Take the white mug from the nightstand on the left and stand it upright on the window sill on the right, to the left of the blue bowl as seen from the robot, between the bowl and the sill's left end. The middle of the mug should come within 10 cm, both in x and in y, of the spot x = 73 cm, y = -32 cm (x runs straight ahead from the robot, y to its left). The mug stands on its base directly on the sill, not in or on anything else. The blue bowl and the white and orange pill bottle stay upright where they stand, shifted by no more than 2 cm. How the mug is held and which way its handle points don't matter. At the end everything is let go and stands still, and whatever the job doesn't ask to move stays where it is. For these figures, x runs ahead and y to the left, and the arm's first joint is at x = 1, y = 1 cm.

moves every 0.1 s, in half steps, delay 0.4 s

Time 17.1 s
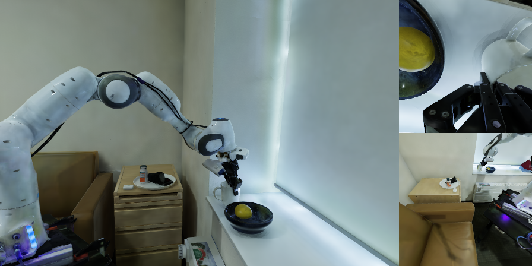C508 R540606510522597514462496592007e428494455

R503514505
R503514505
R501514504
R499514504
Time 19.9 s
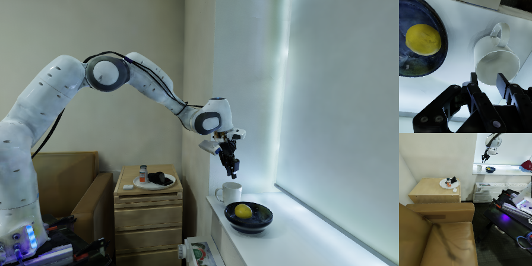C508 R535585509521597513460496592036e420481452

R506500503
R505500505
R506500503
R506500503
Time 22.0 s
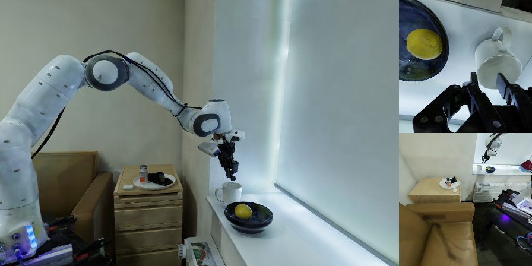C508 R534587508521597513461496592036e420480452

hold
hold
hold
hold
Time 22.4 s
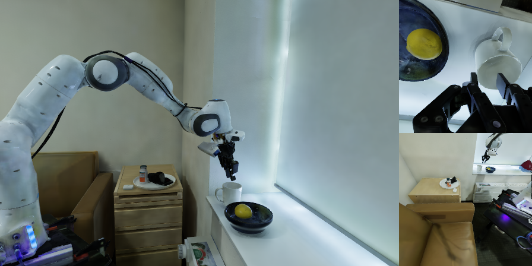C508 R534587508521597513461496592036e420480452

hold
hold
hold
hold
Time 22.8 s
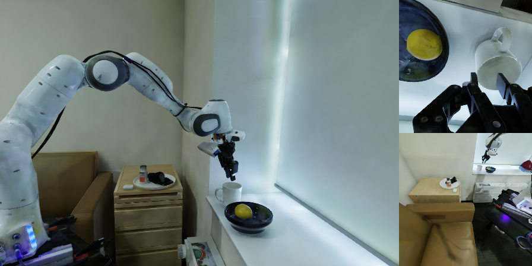C508 R534587508520597513461496592036e420480452

done
